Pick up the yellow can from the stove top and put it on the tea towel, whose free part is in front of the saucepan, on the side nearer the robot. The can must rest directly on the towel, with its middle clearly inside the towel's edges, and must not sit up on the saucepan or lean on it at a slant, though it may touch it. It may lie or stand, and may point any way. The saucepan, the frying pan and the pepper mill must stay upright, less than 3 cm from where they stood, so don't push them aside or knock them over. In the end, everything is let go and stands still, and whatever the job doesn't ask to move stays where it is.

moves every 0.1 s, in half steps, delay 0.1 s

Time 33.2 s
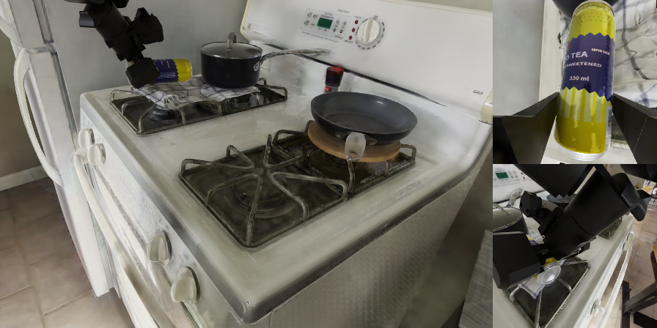C532 R445562445523577559549543424055

R501494502
R500496500
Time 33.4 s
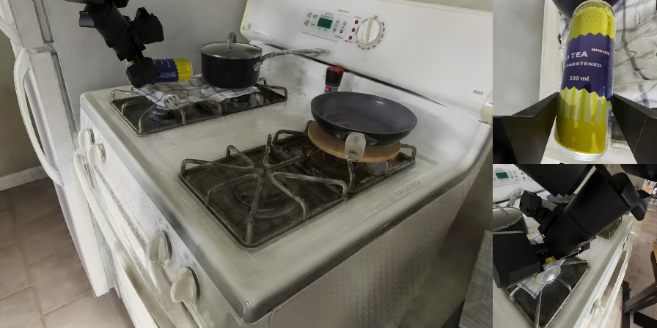C532 R445562445523577559549543424055

R500494500
hold
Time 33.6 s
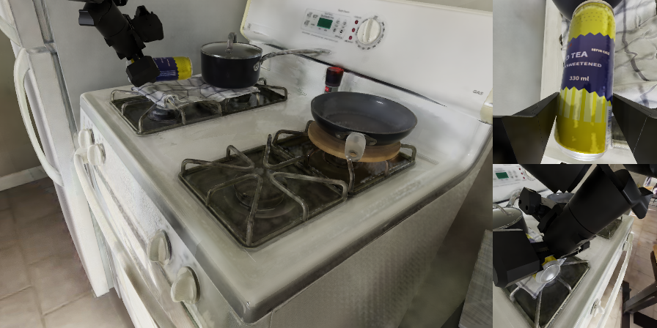C532 R445561445523577559549543425055

hold
hold
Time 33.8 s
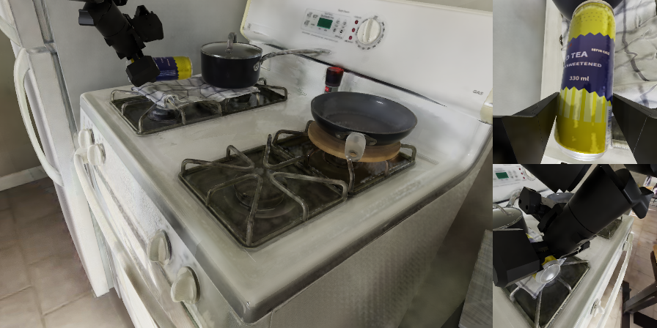C532 R445561445523577560549543425055

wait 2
R501508502
R501512504
R502526506
R502534508
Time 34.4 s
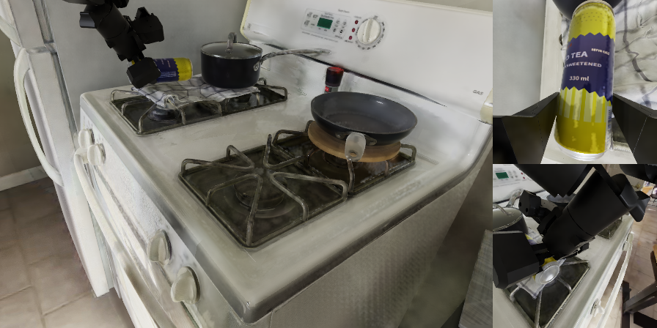C532 R445562446523577560549544425055

R499530504
R501524502
